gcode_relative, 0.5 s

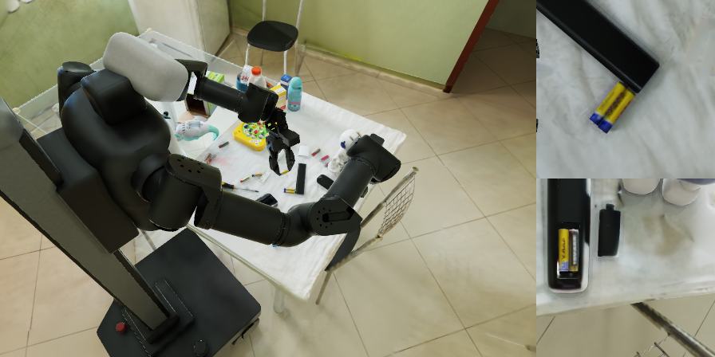R 573 -329 106, 31 6 -95, 12 -99 -2, 47. L 491 -69 44, -8 -35 -93, -98 22 0, 42. Camera -128 -625 1090, 42 44 -80, 73 -68 1

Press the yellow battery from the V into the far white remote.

T1 G91 G1 X0.0 Y0.0 Z0.0 A0.0 B0.0 C0.0 S47.3
T2 G91 G1 X11.9 Y16.2 Z10.2 A0.3 B-0.3 C3.6 S0.0
